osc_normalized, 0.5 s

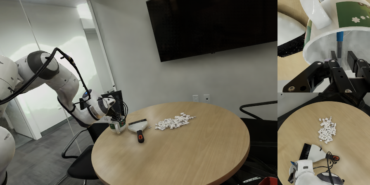R 748 264 79, 59 8 -80, -12 99 1, 26. Camera -2 -503 514, 79 56 -26, 51 -83 -24

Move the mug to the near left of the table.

[-0.103, 0.163, 0.196, -0.064, 0.212, 0.017, 0.23]
